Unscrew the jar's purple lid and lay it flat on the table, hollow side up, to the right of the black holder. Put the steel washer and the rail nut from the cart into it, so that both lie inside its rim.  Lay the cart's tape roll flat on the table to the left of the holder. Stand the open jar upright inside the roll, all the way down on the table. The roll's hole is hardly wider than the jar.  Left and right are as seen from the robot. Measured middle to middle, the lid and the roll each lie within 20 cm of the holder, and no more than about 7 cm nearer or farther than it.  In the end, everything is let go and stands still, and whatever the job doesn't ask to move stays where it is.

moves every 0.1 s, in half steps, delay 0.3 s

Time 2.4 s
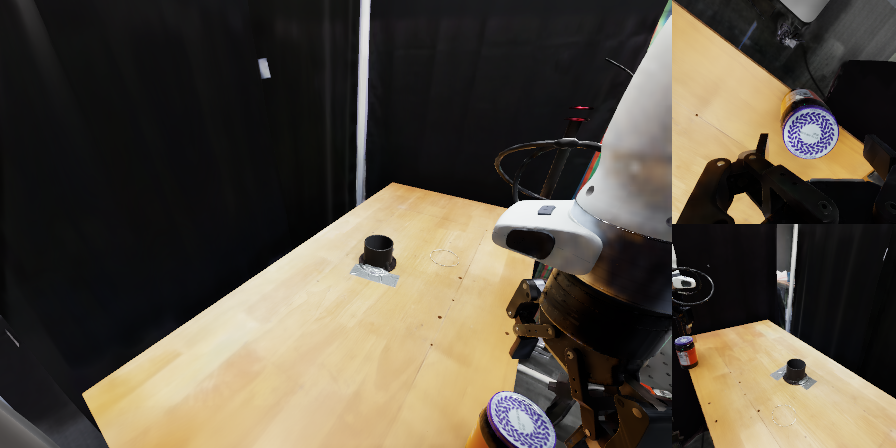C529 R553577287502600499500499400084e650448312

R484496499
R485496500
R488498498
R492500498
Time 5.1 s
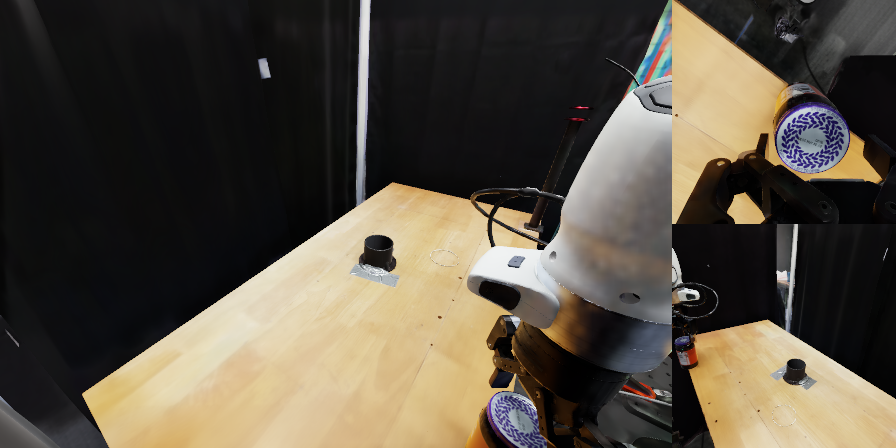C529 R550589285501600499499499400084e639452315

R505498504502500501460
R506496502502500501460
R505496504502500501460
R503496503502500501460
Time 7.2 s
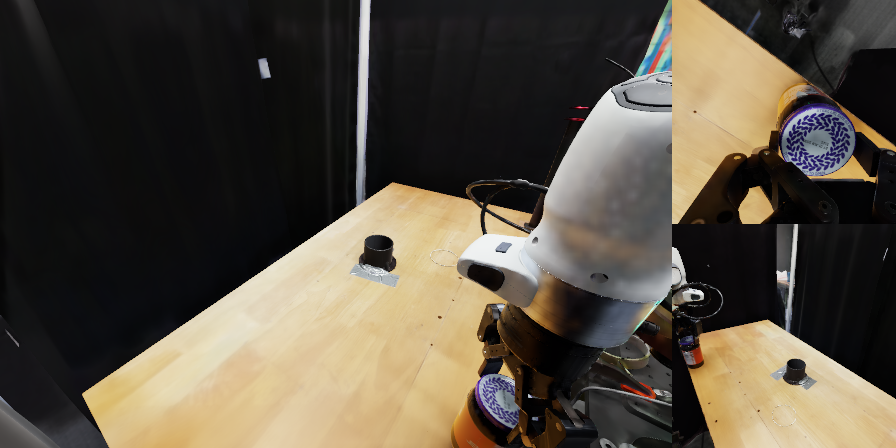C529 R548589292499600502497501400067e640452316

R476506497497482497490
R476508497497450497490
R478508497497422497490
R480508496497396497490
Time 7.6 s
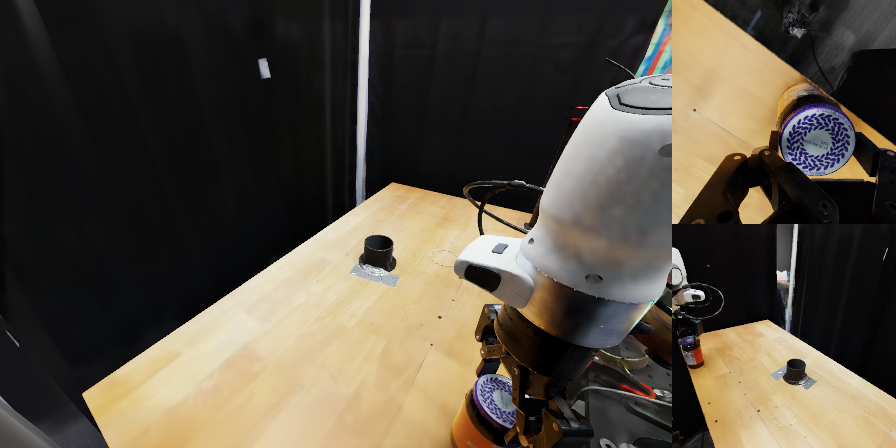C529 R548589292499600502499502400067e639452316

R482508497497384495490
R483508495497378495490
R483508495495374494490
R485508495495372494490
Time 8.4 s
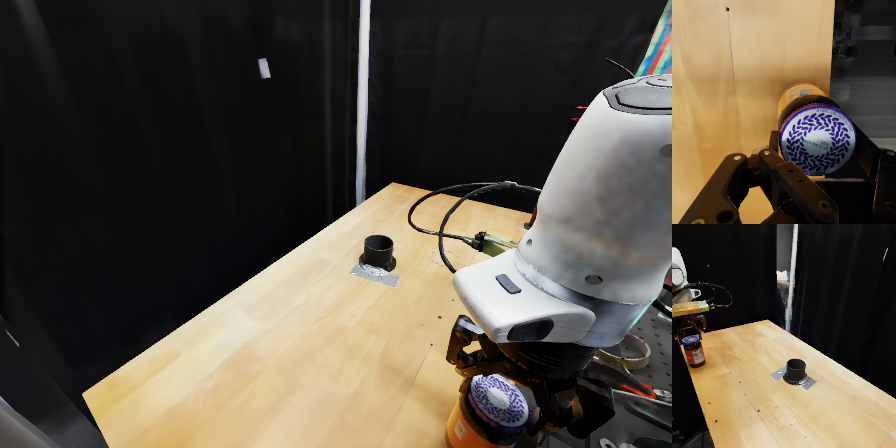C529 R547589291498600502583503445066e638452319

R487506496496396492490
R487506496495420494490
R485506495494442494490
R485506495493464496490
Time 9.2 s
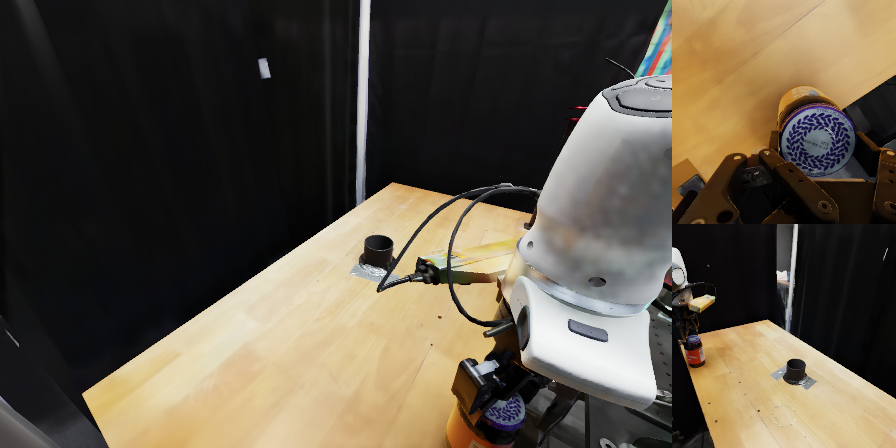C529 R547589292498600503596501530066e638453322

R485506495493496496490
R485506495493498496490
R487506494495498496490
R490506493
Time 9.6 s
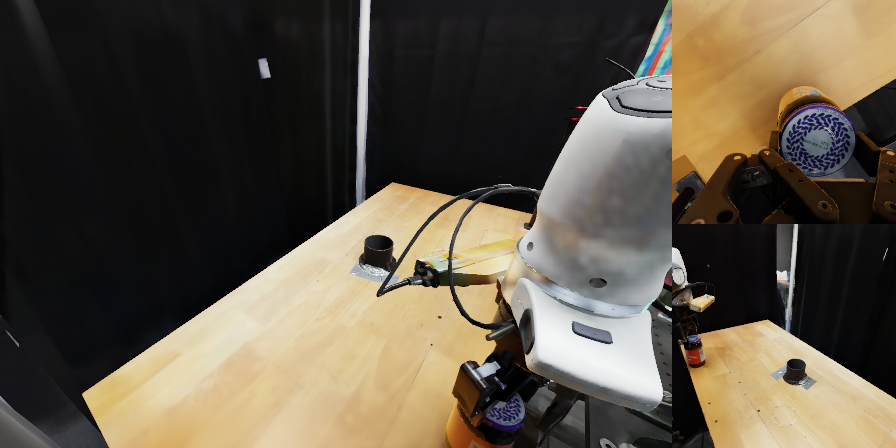C529 R547589292498600503595501533066e637453322

R494506492
R498504493
R501504496
R503504497
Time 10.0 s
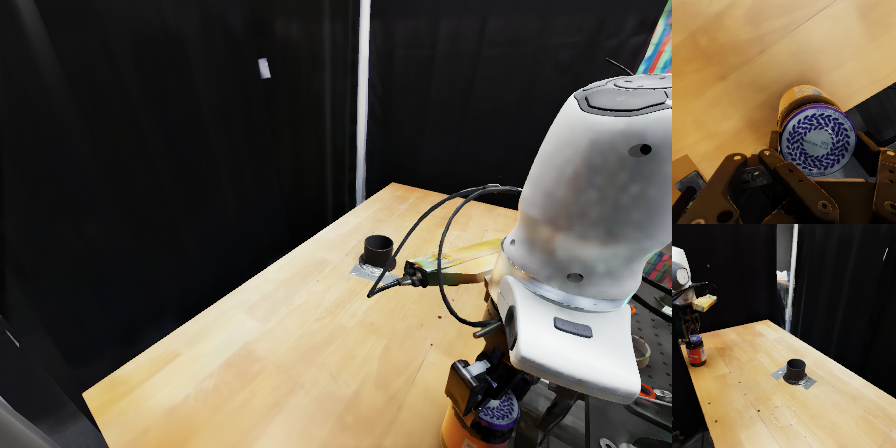C529 R545589292500600501594500533066e636454324

R503504497
R503504497
R503506497
R503512497
R503516497
R503520497
R503522497
R503524497
R505528497498484499490
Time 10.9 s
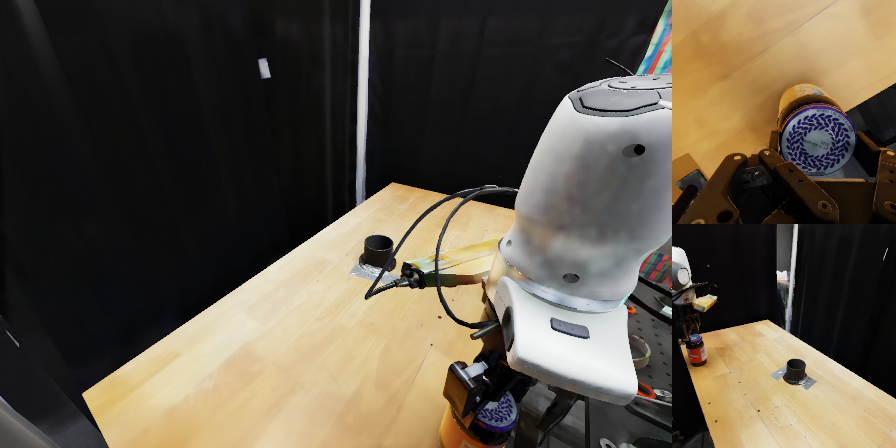C529 R545589291500600501594500534066e635454324

R508528496498468499490
R509530497498454499490
R509530497497448497490
R511530497497446497490
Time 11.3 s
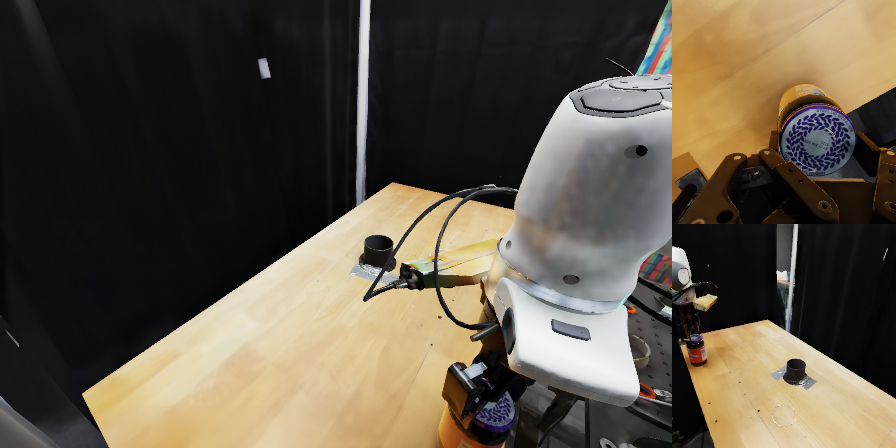C529 R544589292500600501593500538066e635455325

R511528497497444497490
R514530496497444497490
R514530496495442496490
R516530497495442494490
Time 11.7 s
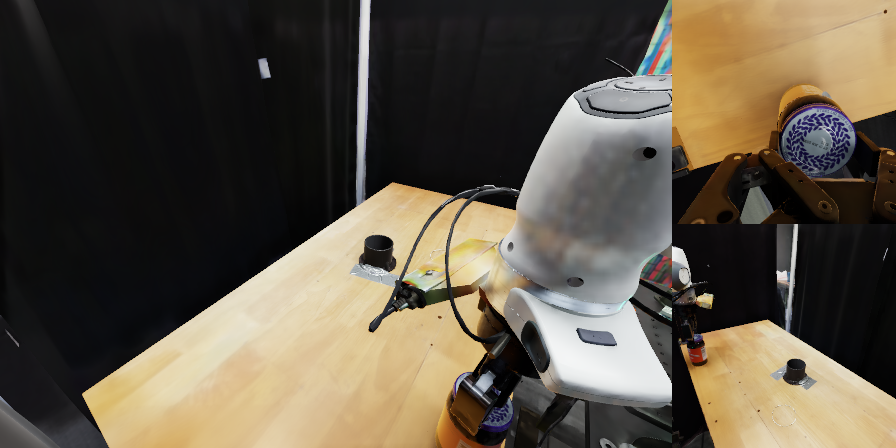C529 R544590292499600502580500560066e634455326

R516530497495442494490
R516532497497444495490
R518534497497444495490
R518536495497444495490
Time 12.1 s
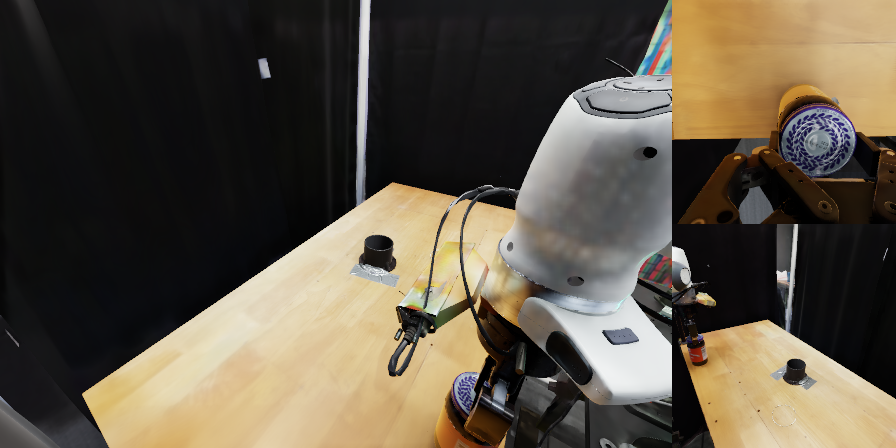C529 R544590292498600502559500581066e634455328

R520538496495442494490
R523538495496442492490
R525540493496442492490
R527542494497442491490
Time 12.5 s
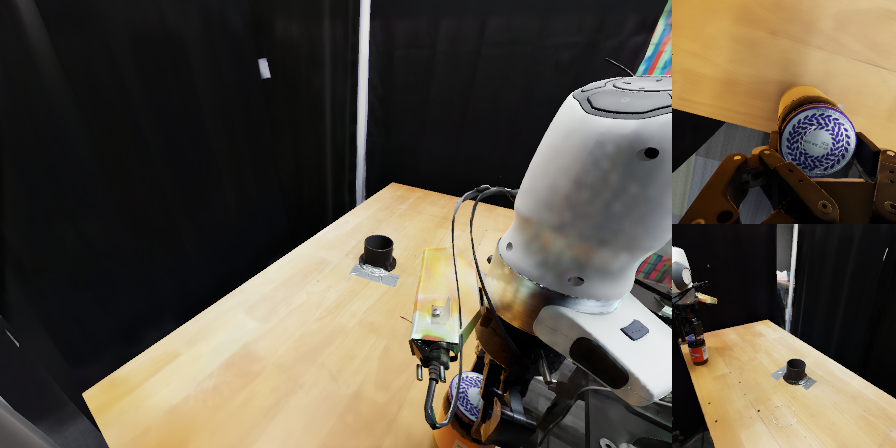C529 R543590293497600502533499594066e634456330

R530540493497442491490
R534540492497458491490
R537540491497476489490
R539536489499488489490
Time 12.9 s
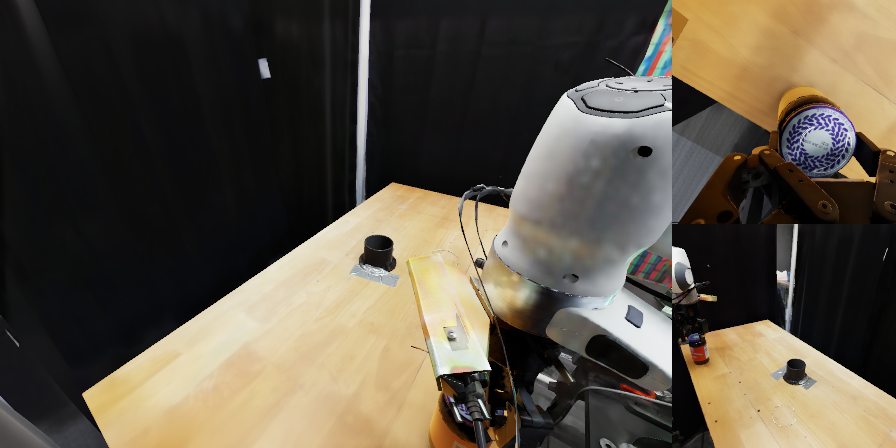C529 R541590293496600501505499600066e633457332

R539538489499494489490
R500500500500500500490
hold
hold
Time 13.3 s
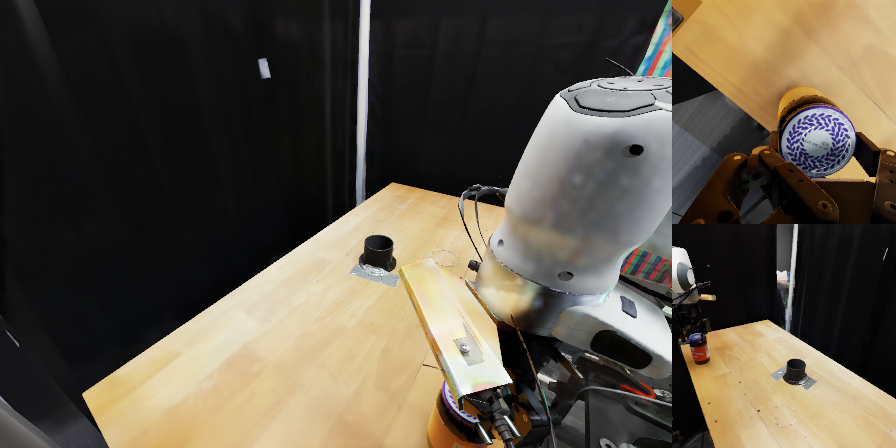C529 R541590293496600501492499600066e632458334

hold
hold
R504500499
R504500499
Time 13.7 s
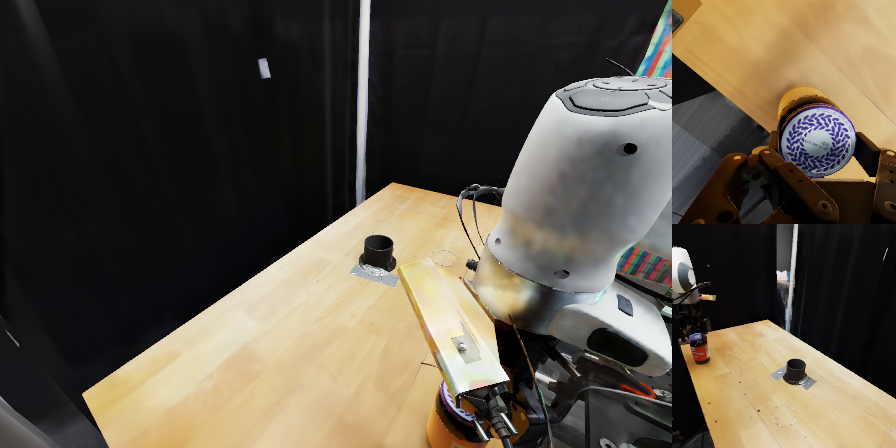C529 R540590294496600500492499600066e632458334

R504500499
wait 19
R499500502500500500518
R499500502500500500518
R499500502500500500518
R497498501500500500512
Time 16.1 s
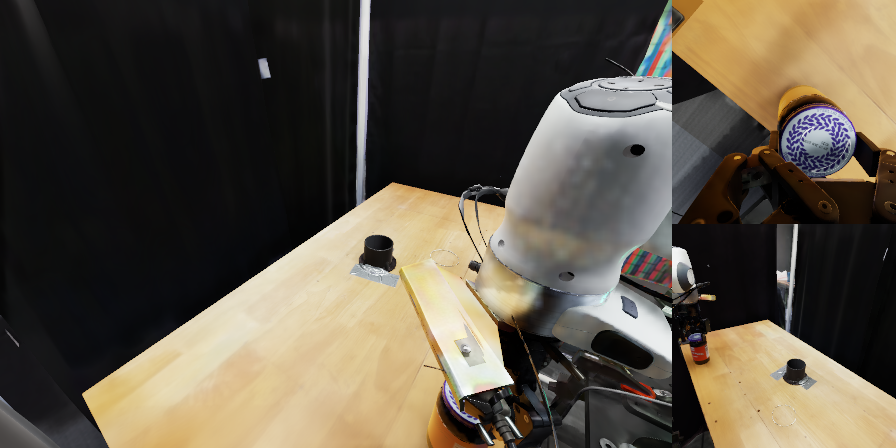C529 R541590293496600501492499600066e632458334

R491494501e498508518
R489492503e498508518
R489494501
R492498500
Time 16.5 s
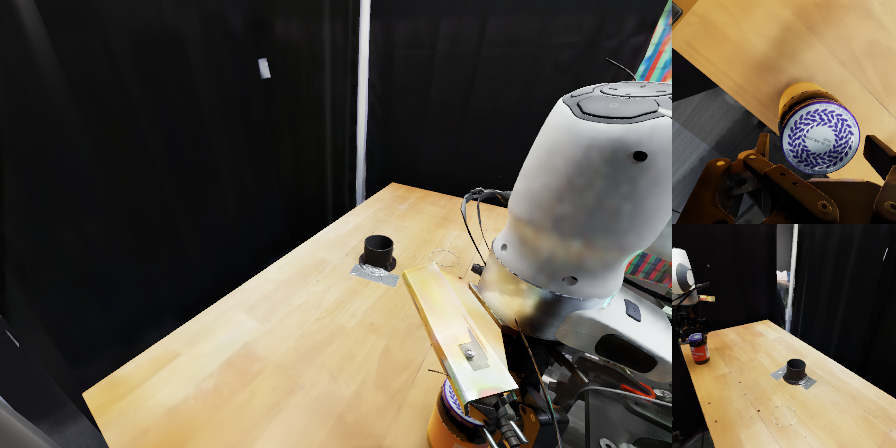C529 R542590293497600501492499600084e633458334

R494500498
R495500496
R495502494
R495502494
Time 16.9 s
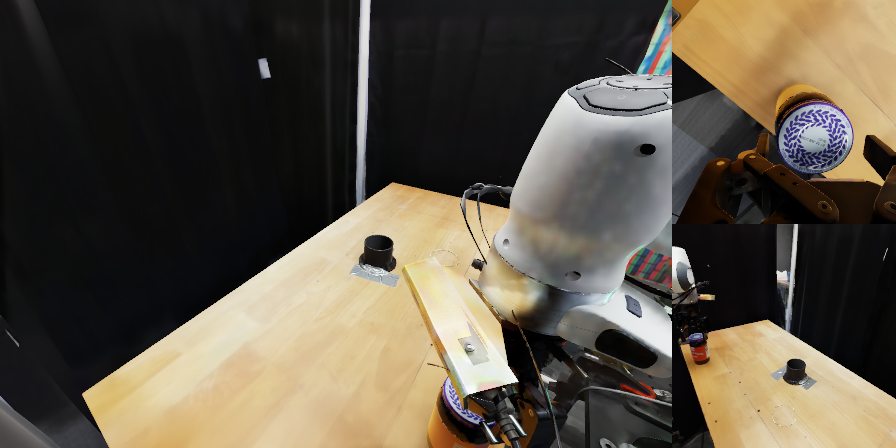C529 R542589294495600502492498600084e633458335

R497504497
hold
hold
hold
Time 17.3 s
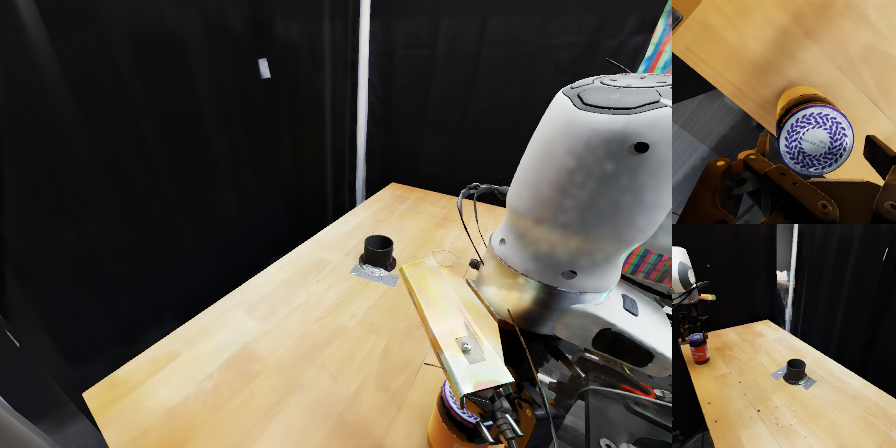C529 R541589294496600501492499600084e632459336

hold
hold
R500492500501504498500
R500486500502508494500
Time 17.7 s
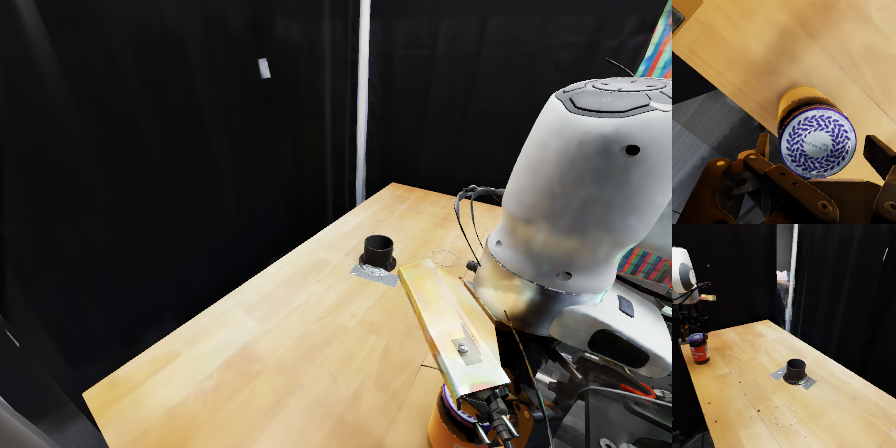C529 R541590293496600500492499600084e632459337

R497472501498524485500
R496462499497538476500e486514512
R493456496490556465500e473524519
R488456490484570459500
R487468488475582452500
R487478488470590449500
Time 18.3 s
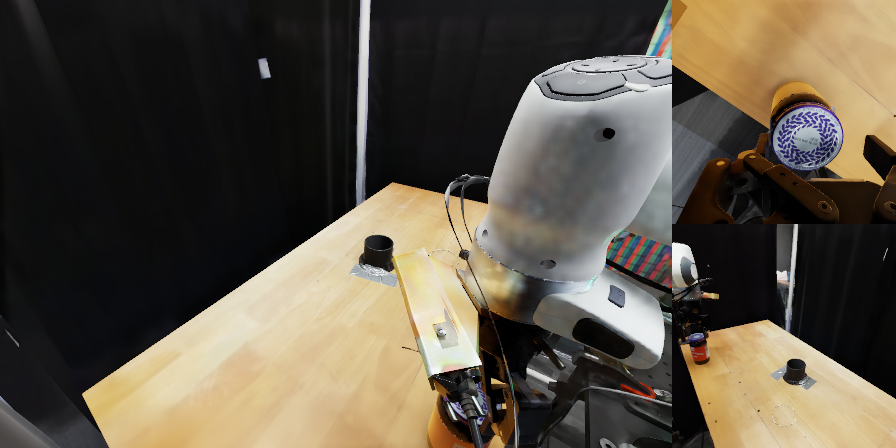C529 R541586295503600503504497600084e631460337

R487492489462594446500
R486502491456596446500
R488508492447594448500
R489508494440592450500
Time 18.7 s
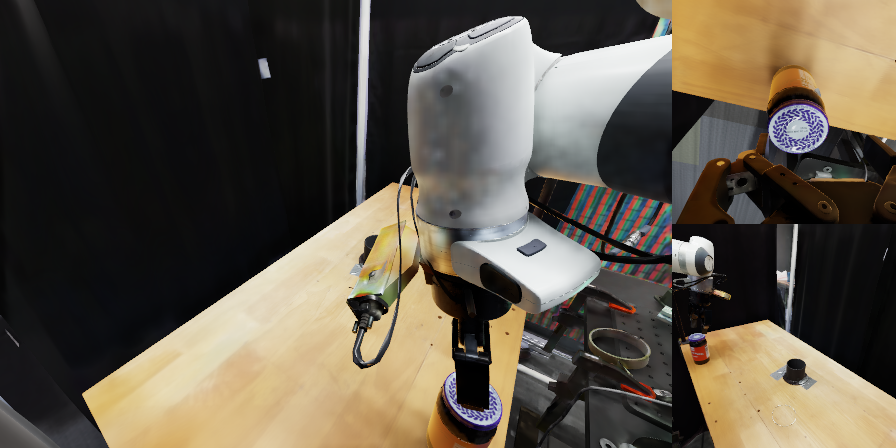C529 R540580297523597489544500590084e627464342

R492508498433584454500
R494508500427580458500
R494508498421570465500
R495510494419562470500
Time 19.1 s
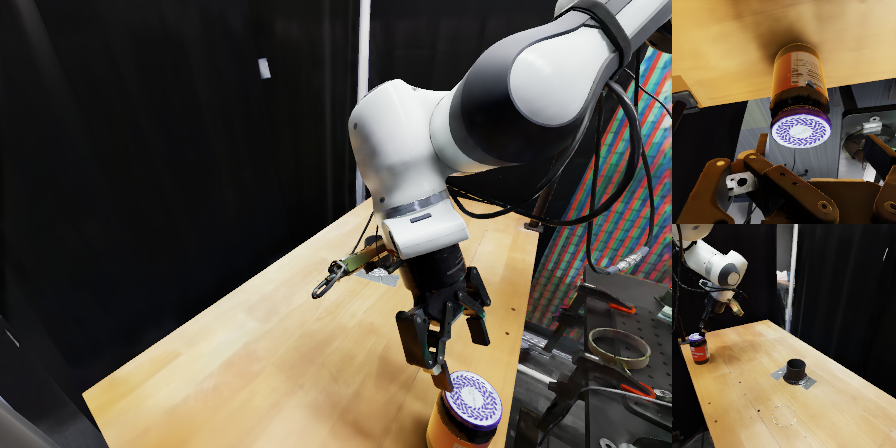C529 R540581298533582454580501560084e624473352

R497514489419550477500
R499514483419542483500
R496510478428530490500
R496508478435522492500
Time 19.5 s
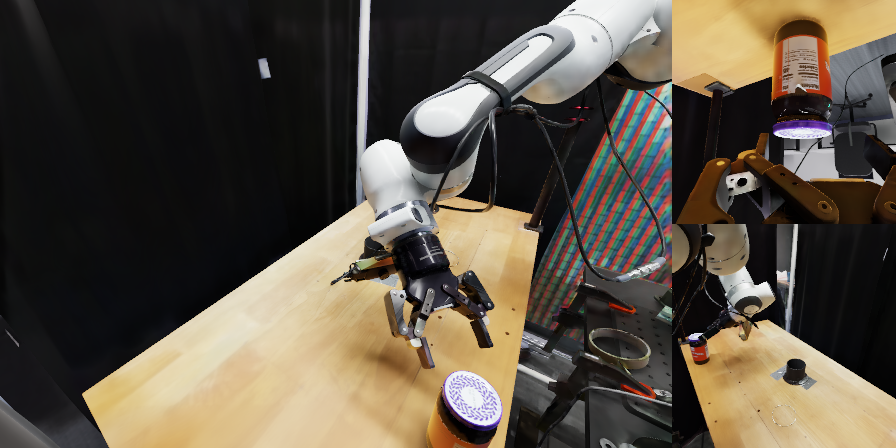C529 R540582300523553419596500527084e627485368

R493502481451516497500
R490500486463512499500
R488496492479508502500
R491494495487504502500
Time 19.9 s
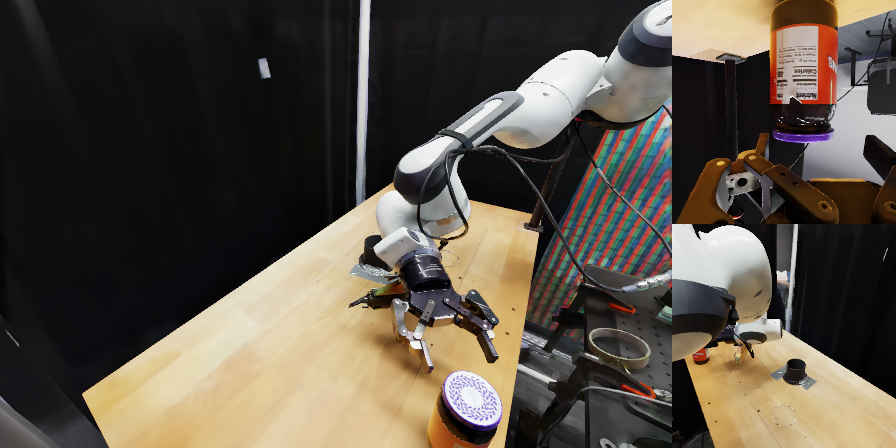C529 R541585299513522403599498513084e630501379

R492494498492502504500
R494494498494502505500
R494494498
R497498497
